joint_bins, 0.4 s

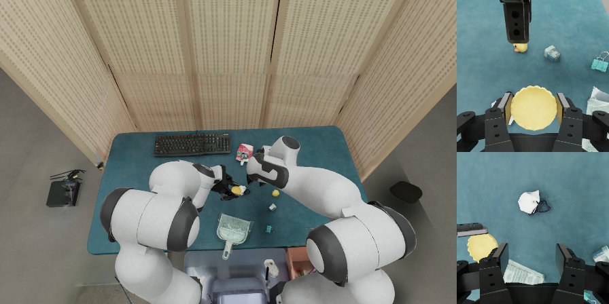R joints 13 -3 5 -142 27 141 -52, 445 -63 174, -1 29 -96, 7 -96 -29, 48. L joints -21 3 8 -148 -81 135 94, 422 27 136, 8 -73 -67, -99 -10 0, 44. Camera -89 45 1193, 57 2 -82, 5 -100 1

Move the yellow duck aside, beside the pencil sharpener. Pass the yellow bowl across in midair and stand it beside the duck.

133 129 131 130 138 128 128 145 128 128 128 128 128 128 128 11
